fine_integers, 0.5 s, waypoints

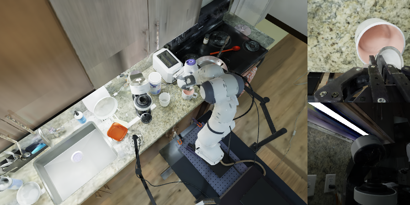R 418 -211 145, -6 -5 -100, 11 -99 4, 9. Camera -83 552 1556, 37 -29 -89, -63 -77 -1
41841,-21121,14471,30872,1706,-1022,863

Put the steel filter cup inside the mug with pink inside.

42304,-21157,11492,30888,1695,-1016,9
